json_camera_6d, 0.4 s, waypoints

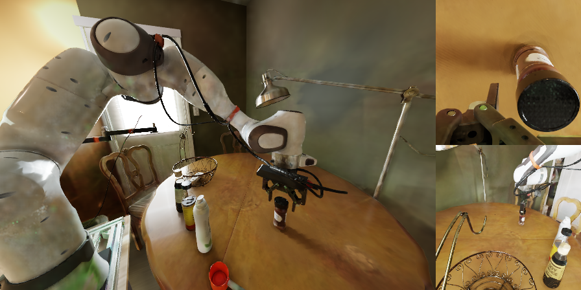R 242 228 467, 5 96 27, -73 -14 67, 79. Camera 466, -6 -96 -27
{"arm": {"position": [0.242, 0.228, 0.467], "rotation": [-0.681, 0.230, -0.695, -0.730, -0.144, 0.668], "gripper": 0.079}}

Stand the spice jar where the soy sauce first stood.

{"arm": {"position": [0.242, 0.228, 0.467], "rotation": [-0.682, 0.228, -0.695, -0.730, -0.147, 0.668], "gripper": 0.039}}
